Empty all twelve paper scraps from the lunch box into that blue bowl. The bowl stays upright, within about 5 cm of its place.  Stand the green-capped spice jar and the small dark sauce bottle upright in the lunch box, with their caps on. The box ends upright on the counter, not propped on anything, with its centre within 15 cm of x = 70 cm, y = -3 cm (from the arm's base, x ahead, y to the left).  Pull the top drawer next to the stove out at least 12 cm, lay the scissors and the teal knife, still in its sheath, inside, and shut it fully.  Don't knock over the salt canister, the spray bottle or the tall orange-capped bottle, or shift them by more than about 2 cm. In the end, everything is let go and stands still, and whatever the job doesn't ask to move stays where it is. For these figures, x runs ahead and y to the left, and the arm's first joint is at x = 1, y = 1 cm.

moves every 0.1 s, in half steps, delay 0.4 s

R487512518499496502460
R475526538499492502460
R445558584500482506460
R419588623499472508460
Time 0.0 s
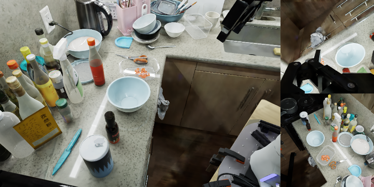C549 R560575362477597504429486431089e655528271

R401614649500464511469
R392628660500458513479
R395628659503456516488
R399622659504454517500
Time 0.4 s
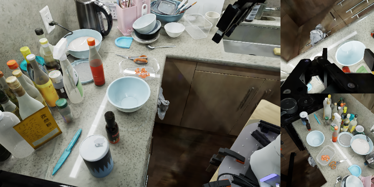C549 R555580370474596504433485427058e651522278

R407612657510454519500
R409608656512454519500
R411606657514454520500
R411606661516454519500
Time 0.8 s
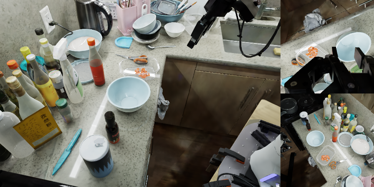C549 R542600391465594498451480415036e637511300

R412608666519456518500
R410612665520454516500
R408614660516452515500
R408616658516452515500
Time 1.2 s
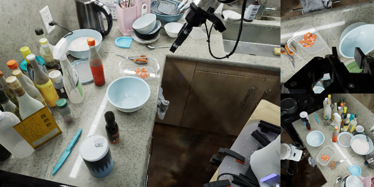C549 R532614407455589493471477407036e618508319

R416610648511456515500
R423602636511460517500
R435578610507466515500
R445556590505472515500
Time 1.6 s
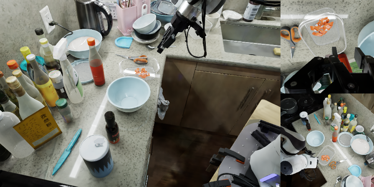C549 R521629427448585490492483402036e588516335

R454528564504480512500
R463508546504486512500
R477488521501492509500
R488476504500498506500
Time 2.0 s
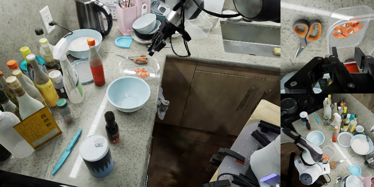C549 R512647445446583484511488401036e572534352

R493474497500500506500
R493476497
R493476497
R494476498
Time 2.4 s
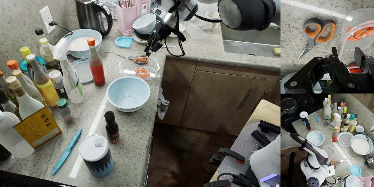C549 R509649449446582482515489402036e569540357

R494476498
R493476497
R495478496
R496484494
R500490494
R502498494
R502502494
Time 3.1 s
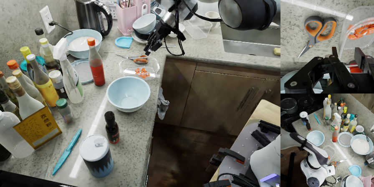C549 R509648449445582483515490402036e570540357

R501504496
R501504498
hold
hold
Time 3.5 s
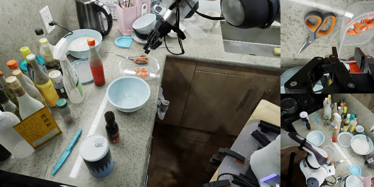C549 R508646449444581483515489402036e570539357

hold
hold
R492510499
R484520496
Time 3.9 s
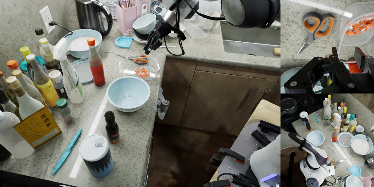C549 R508646448443580482515489402036e570539357

R469542492500502500500
R458564493
R458576497503504497500
R461582502506504496500
R469572510507502494500
R475558514507502494500
R484538520507502494500
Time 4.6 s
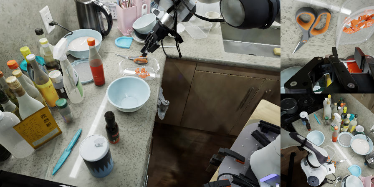C549 R503650445442579480515487402036e569540357

R487526523506502496500
R491520524506502496500
R491520524506502496500
R492520522506502496464
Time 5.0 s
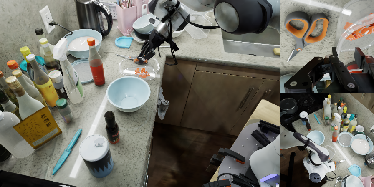C549 R500657443442579481515487402036e567543358

R492522522506502496464
R493522519506500496467
R495518513504500495477
R495510507501500496486
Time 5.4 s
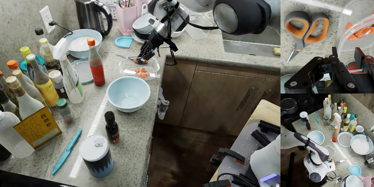C549 R499657443442579481514487402033e567544358

R499504502501500498493
R503504499501500498493
R505504498499502497493
R505504498
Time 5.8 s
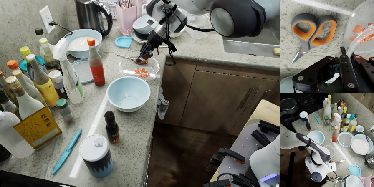C549 R498660446442580483514489402007e566546359

R505504498
R505504498
R505504498
R505504498
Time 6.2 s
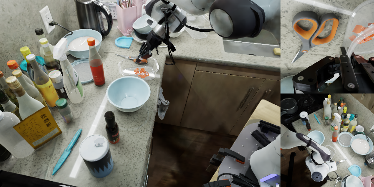C549 R498660446443580483514490402007e565546359

R505504498
R505504498
R505478498
R505452498
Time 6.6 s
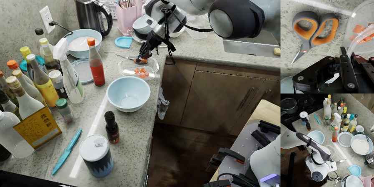C549 R498660446443580483514489402007e565546359

R505398493
R503346486500502500493
R505326463498510499493
R513326437494518500493
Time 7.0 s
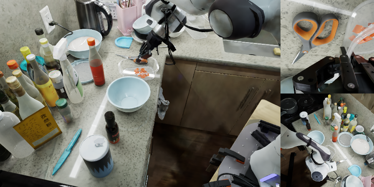C549 R498660446443581484513489401007e565546358

R530346398491530496493
R543368369490542492493
R553370336487554489493
R557362310485562488494
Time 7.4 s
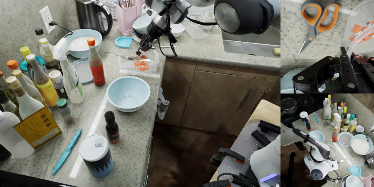C549 R498644447445582488507490401007e568537352

R554374296485562490494
R541402329488542498494
R540424338487538500494
R537446379491528501493
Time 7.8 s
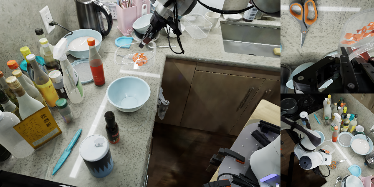C549 R504629435451587500478488403007e579521337

R533470380492532499494
R523486372494536498494
R518500361495540496494
R515506358496540494494
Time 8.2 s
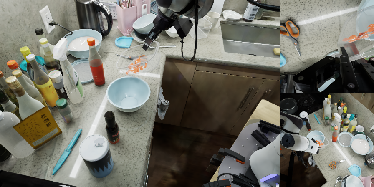C549 R508619414457590507454485412007e597510324

R520502362496542494494
R526498369496544494494
R532492369497548492494
R535490368497552490494
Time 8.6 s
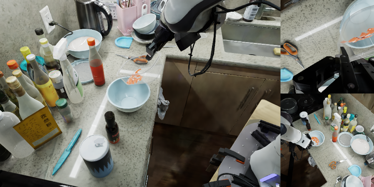C549 R509623396464593512437485424007e607507319

R538488371498552489494
R542488377497550486494
R542486405499540487494
R541484430502532488493
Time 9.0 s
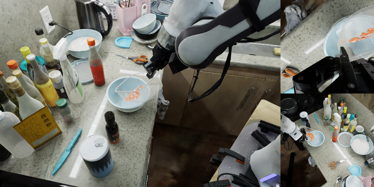C549 R510627378471595515421485440007e611506313

R538482463504520491494
R535482486505514491493
R531478509507504494493
R527476525508498495494
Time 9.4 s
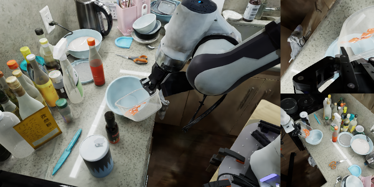C549 R511629358479597516409487461007e615506305

R524478526508496495494
R522478521508496495494
R521478519508494495493
R520478516508494497494
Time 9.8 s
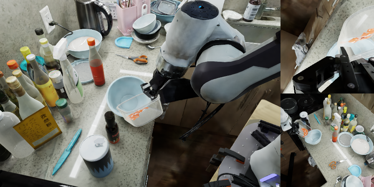C549 R513629354481597516406487467007e617506303

R520478516508494497494
R520478516508494497494
R519480512506496496494
R516486504504498495494
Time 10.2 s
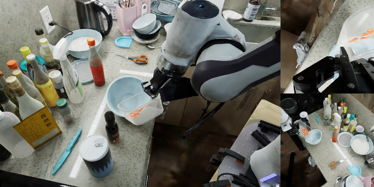C549 R513629355482597516406488468007e617506302

R511492498
R504498495
R501504496
R499506497
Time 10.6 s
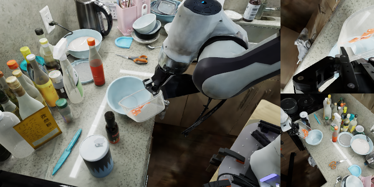C549 R515626358482597518407489466007e618506301

R498506499
R497504501
R497502503
R497502503
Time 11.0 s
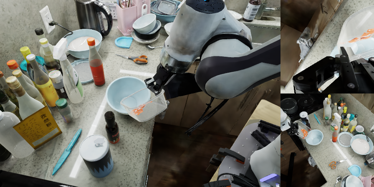C549 R516625357483597519407491465007e620507300

R496502500
R496502500
R496502500
R496494500
R496486500
R496474500
R496464500
R496448500
R498436499
R500438496
R500444496
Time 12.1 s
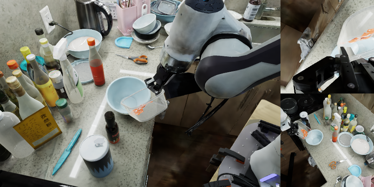C549 R516625357484597519407491465007e620507299

R498460493
R499472491
R497482490
R497484490496498505494
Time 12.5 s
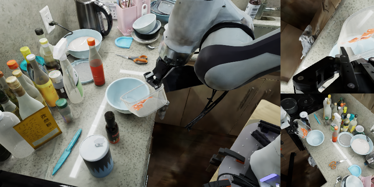C549 R516619358485597520406493466007e623507298

R497486490496498505494
R497486490496498505494
R497486492
R498490493
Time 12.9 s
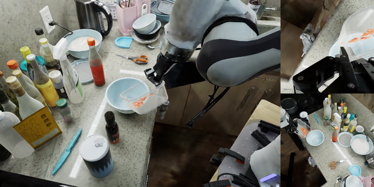C549 R516616358485597521406493466007e624507297

R500494494
R500500496
hold
R500504500
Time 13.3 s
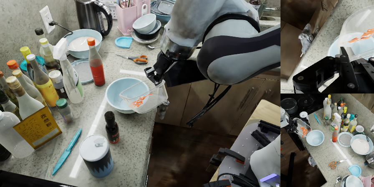C549 R516615358483597520407490466007e626508297

R502504501
R502504501
R502504501
R500504500
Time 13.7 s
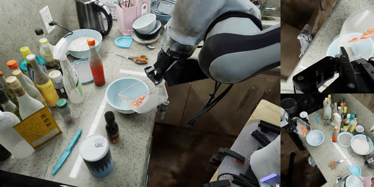C549 R516614357483597519407490465007e626508296

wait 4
R496502500498504499494
R492504499494510500494
R485508499487520500494
R478510500483530500494
R471508502478538500494
R468508505477540500494
R466506511473540498494
R467504513471540498494
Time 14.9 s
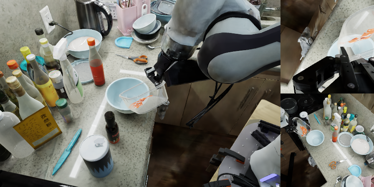C549 R515616356483597516405488471007e625507297

R464500521463540495494
R464496527456540492494
R461490536448538491494
R458488544442536489494
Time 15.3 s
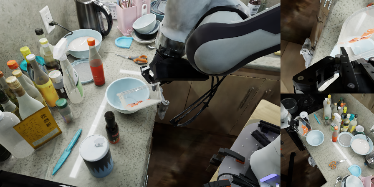C549 R512617355484599506402485490007e620507301

R458488548440534490494
R461490554440532490494
R465494558438530494494
R470496557439528496494
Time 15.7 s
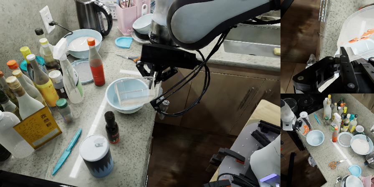C549 R510616357486598488401487510007e614506307

R477500560439526498494
R481502561440526501494
R485506563439524503494
R488508566441520503494
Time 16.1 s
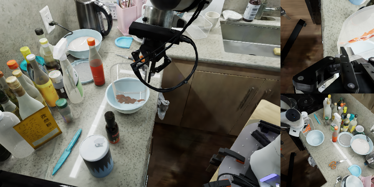C549 R506613362483589457405497531007e602508318

R494514568443514504494
R495518569445510505493
R499524570445506505494
R501528571444502507494
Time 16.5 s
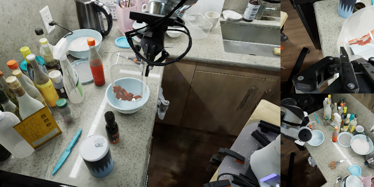C549 R505613368475574438409505542007e593512328

R502528567450500507493
R504528563455498506494
R502524550466498504494
R500516539474496501493
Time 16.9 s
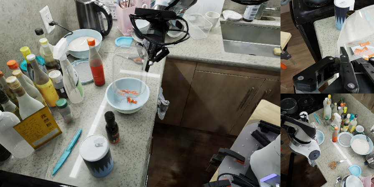C549 R505614377467550420411514544007e585521344

R497508525484496498494
R496500516490496498494
R498496512494498498494
R499496508495500496494
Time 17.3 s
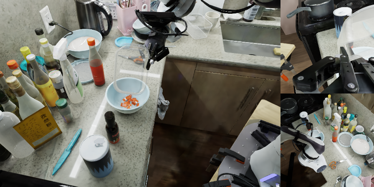C549 R506618384465533412411518542007e580531356

R503498508495500496494
R504500506493500495494
R504500506493502495494
R504502506496502494493
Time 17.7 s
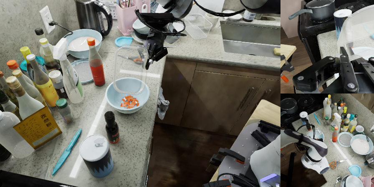C549 R505619385467531411410518540007e578535359

R502502505
hold
hold
hold
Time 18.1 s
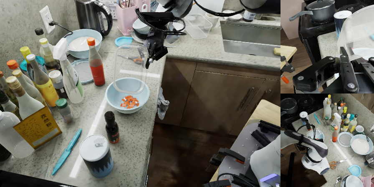C549 R506618385467530411410519540007e579535360

hold
R503502497
R503502497
R503502497
